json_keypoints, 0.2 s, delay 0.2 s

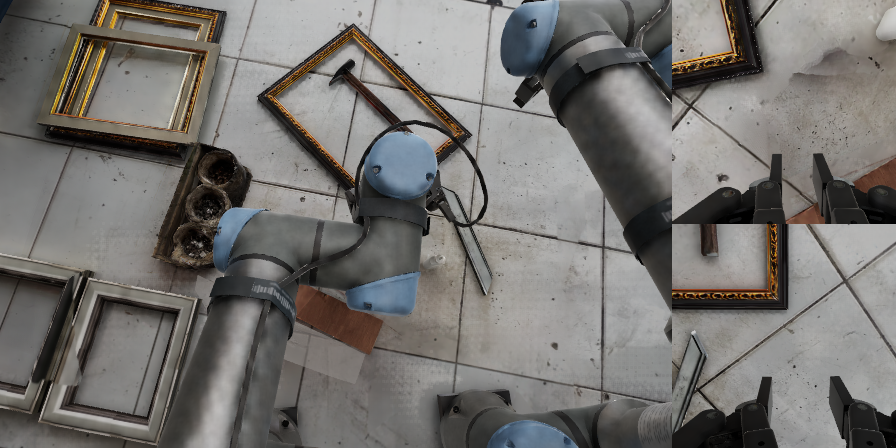R 598 -319 208, -1 0 -100, 63 -78 0, 41. L 371 -9 135, 0 0 -100, -88 -47 0, 22. Camera 207 88 830, 26 -6 -97, -7 -100 4
{"right": {"points": [599.5, -318.4, 328.1, 579.4, -294.9, 208.3, 617.5, -342.4, 208.1]}, "left": {"points": [371.1, -8.7, 254.6, 352.3, -18.5, 134.6, 389.7, 1.3, 134.6]}}

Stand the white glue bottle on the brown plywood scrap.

{"right": {"points": [592.1, -332.1, 337.6, 572.2, -308.8, 217.6, 610.6, -356.4, 217.6]}, "left": {"points": [334.3, -127.4, 260.1, 313.6, -130.6, 140.1, 355.1, -124.3, 140.2]}}
